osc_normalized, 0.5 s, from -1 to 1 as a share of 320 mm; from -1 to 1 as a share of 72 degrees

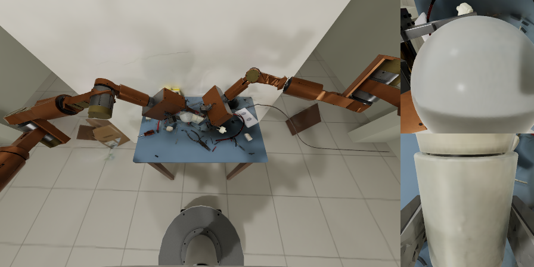R 642 9 135, -18 68 -71, 97 25 -1, 35. L 626 69 197, 19 -68 -71, 11 73 -67, 80. Base. Head 0 62. Camera 299 2 640, 47 0 -88, 0 -100 0

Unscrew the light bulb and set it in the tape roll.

[0.000, -0.001, 0.000, 0.000, -0.002, 0.002, 1.00, 0.001, -0.001, -0.003, 0.000, 0.000, 0.000, -0.22, 0.000, 0.000, 0.000, 0.000, 0.000]
